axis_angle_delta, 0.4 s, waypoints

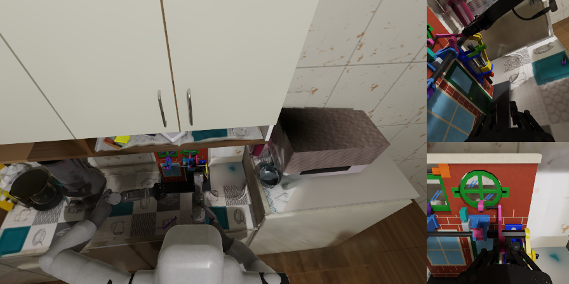R 525 25 267, 99 6 -10, 6 -100 1, 9. L 461 179 177, 29 -93 -21, -89 -18 -43, 21. Camera -78 -32 1231, 63 -2 -77, -1 -100 2

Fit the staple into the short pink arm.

right position: 0.0 0.0 -0.1; rotation: 0.71 0.03 0.71 1.4; gripper: 0.0
left position: 0.0 0.0 0.0; rotation: 0.35 -0.87 -0.35 0.3; gripper: 2.2
